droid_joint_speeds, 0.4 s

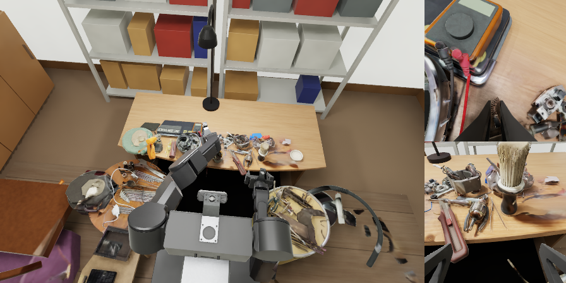R joints 5 4 -2 -105 -6 -1 32, 436 -230 78, 92 0 -39, -1 -100 -3, 99. L joints 57 8 -55 29 66 54 -27, 657 70 38, 56 20 -81, 43 -90 7, 10. Camera -190 -6 1283, 56 3 -83, 9 -100 2

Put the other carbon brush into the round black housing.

[0.00, 0.00, 0.00, 0.00, 0.00, 0.00, 0.00, 0.01, 0.00, -0.19, -0.14, 0.54, -0.08, 0.33, -0.28, 0.92]
